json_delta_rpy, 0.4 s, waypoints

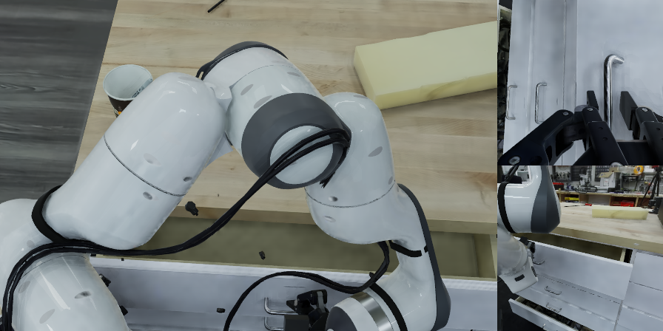R 346 -116 60, 27 75 -61, 56 39 73, 28. Camera -206 -460 1298, 48 39 -79, 63 -78 0

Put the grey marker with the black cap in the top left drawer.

{"arm": {"position": {"x": -6.8, "y": -17.9, "z": 68.7}, "rotation": {"roll": -0.7, "pitch": 0.1, "yaw": 0.1}, "grip": 0.32}}
